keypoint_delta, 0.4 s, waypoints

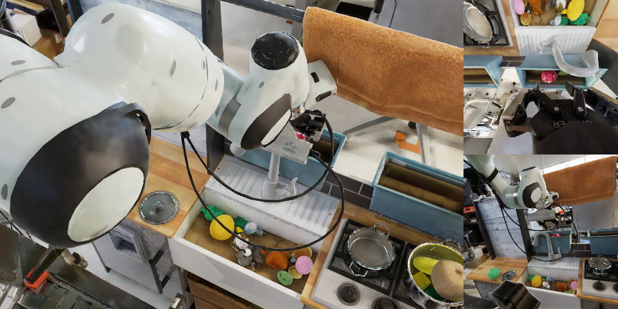R 133 704 644, 21 91 37, -89 2 45, 68. Camera 921, 0 77 64, 100 0 0

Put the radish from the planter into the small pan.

R518543534499501496499502496
